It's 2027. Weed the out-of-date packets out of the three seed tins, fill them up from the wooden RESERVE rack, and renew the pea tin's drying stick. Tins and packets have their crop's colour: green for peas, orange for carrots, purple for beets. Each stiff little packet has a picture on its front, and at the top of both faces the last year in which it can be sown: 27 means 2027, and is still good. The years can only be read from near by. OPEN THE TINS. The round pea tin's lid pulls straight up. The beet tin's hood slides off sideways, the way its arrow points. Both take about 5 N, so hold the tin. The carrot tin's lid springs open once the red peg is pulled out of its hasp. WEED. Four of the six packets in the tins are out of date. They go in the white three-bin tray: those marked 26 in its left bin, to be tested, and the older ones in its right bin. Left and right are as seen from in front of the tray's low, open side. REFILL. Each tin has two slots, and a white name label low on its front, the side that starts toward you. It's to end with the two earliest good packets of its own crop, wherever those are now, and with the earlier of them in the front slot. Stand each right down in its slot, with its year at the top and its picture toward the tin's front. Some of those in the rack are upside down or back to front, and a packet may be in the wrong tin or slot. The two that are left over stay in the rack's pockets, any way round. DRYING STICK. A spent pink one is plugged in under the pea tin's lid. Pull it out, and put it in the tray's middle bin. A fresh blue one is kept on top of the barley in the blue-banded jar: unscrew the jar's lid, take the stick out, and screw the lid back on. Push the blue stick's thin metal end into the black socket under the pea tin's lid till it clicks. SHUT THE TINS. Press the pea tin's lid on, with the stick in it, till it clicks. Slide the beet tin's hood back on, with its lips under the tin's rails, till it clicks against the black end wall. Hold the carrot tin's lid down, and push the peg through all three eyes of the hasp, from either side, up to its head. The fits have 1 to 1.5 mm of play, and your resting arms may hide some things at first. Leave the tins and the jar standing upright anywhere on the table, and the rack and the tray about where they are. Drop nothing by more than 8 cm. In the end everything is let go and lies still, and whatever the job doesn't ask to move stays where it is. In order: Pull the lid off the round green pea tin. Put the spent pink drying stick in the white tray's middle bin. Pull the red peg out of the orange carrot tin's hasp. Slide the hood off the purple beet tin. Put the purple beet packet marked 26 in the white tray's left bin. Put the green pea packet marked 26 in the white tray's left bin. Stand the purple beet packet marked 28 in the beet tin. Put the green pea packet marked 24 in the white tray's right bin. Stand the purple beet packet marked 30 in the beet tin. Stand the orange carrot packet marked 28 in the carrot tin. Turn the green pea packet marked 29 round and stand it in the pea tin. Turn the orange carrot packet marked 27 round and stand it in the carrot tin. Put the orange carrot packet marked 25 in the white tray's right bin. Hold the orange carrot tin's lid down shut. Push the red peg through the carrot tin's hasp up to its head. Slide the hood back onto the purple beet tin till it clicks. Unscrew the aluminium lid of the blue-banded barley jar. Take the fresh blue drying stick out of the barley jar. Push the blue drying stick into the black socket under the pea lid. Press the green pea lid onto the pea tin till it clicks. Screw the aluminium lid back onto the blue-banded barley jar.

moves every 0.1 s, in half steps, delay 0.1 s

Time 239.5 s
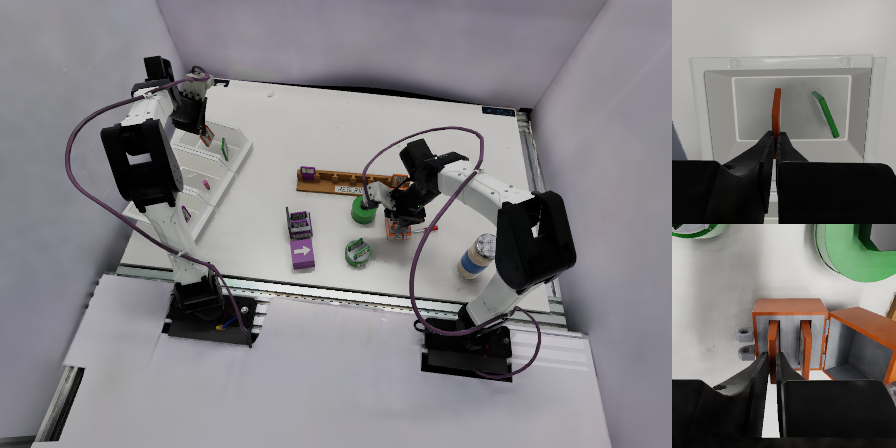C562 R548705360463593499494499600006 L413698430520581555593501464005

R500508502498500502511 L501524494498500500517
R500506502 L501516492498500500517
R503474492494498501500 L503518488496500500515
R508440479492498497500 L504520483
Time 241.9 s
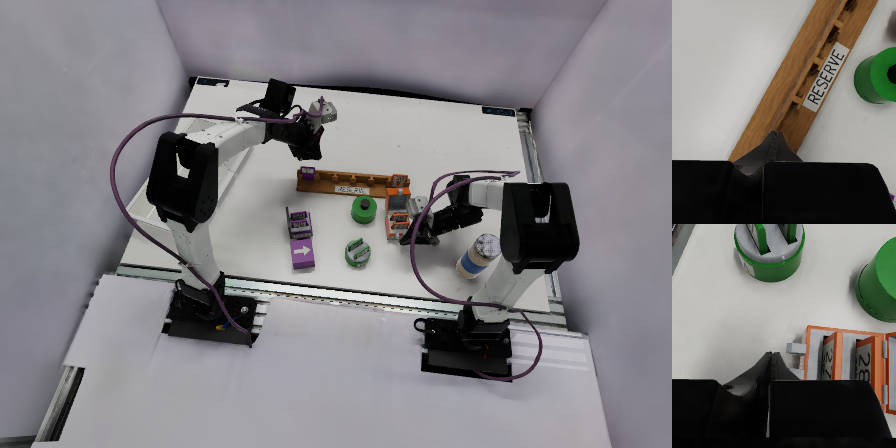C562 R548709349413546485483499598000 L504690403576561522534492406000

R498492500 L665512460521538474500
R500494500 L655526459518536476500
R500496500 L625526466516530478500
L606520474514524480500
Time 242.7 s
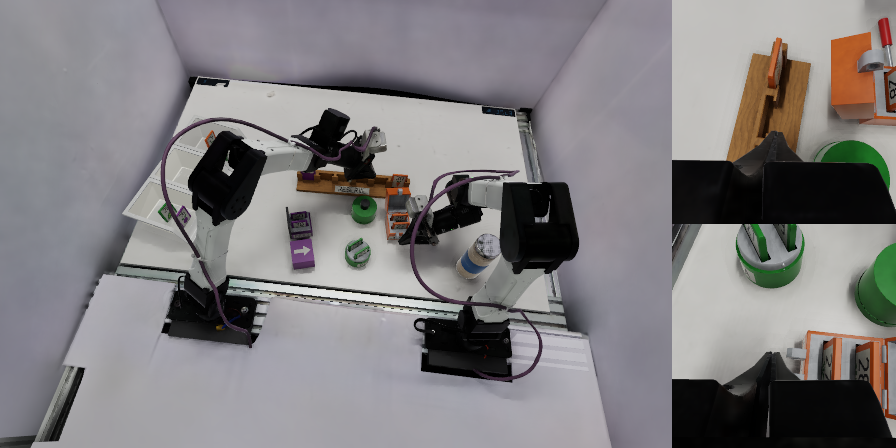C562 R547709349412545485483499599000 L537700395588546508508501400000

L552550474502506496500
L559534469
L548510479
L533496490
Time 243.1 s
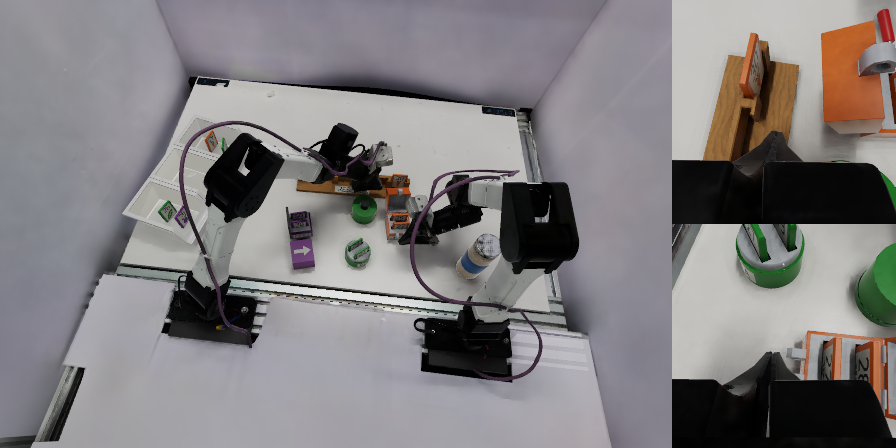C562 R547709349412545485483499599000 L542708391589546504505499400000

L517490504506498497500
L511492509506496499500
L509494509
L509494509
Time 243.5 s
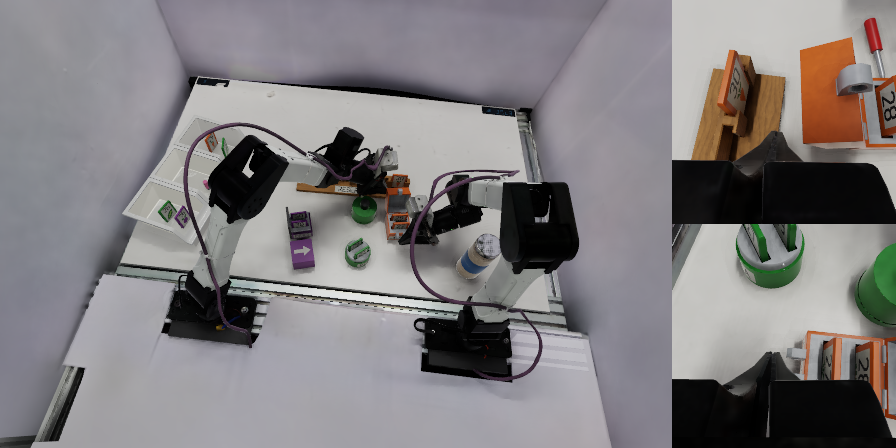C562 R547709349412545485483499599000 L544708389589545503504499400000

L507494509
L507494507
L507492505
L506492503
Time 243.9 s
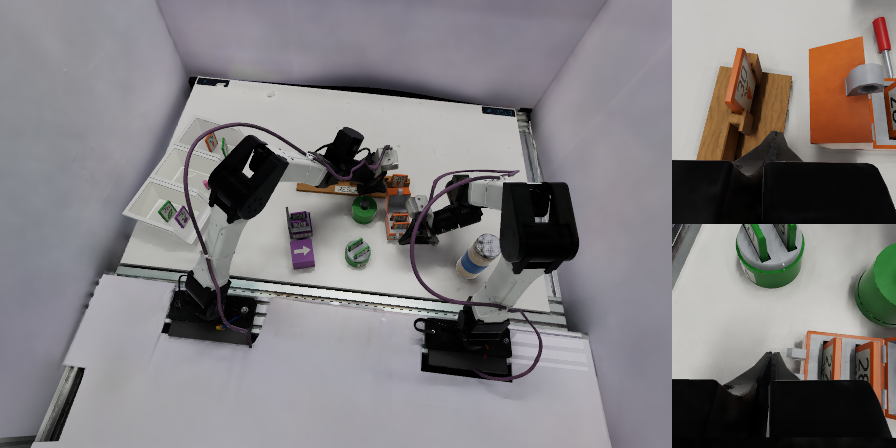C562 R547709349412545485483499599000 L544708390589546506506501400000

L506492501
L506494499
L504498498
hold
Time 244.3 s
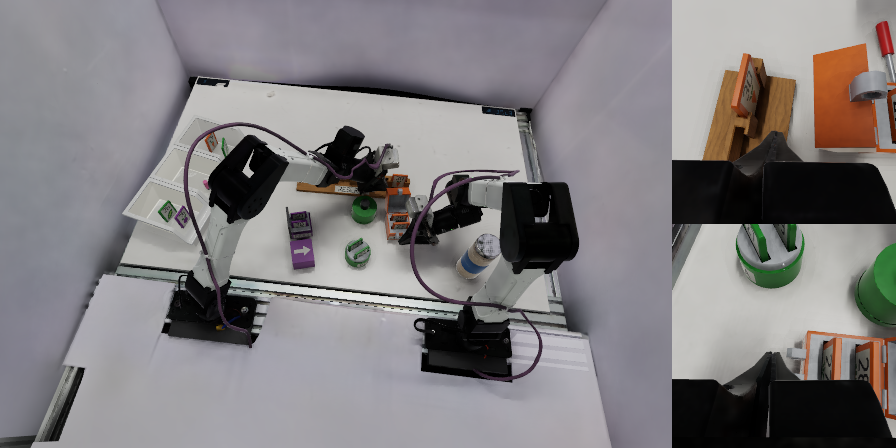C562 R547709349412545485483499599000 L545707391589545506506501400000

hold
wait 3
L507482487496498500500
L513464472494496503500
L515446456494496503500
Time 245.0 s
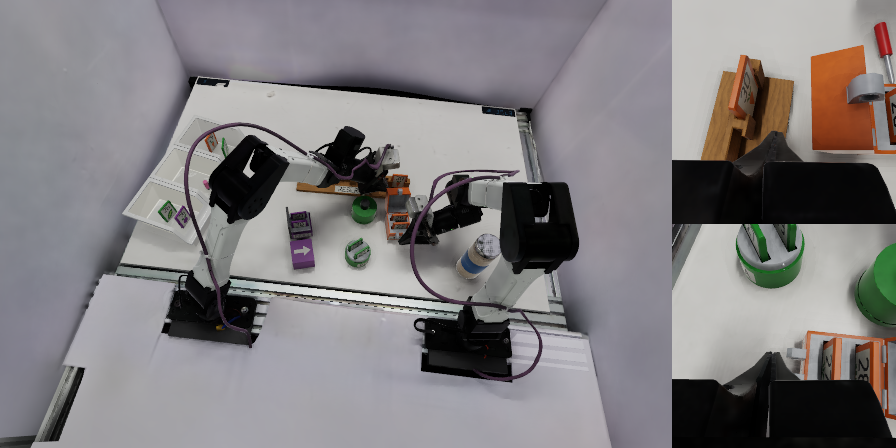C562 R547709349412545485483499599000 L546708390589545506506500400000

L512428446
L506412441
L498410430
L493432418500496498500
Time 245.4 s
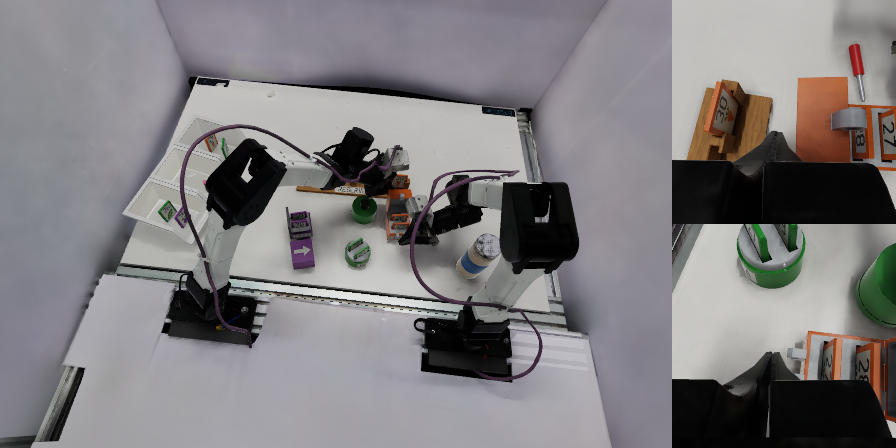C562 R547709349412545485483500599000 L550698383589545506507501400000

L486460411
L488488409496496502500
L493498412498498500500
R513490489504498500500 L487520419498500502500
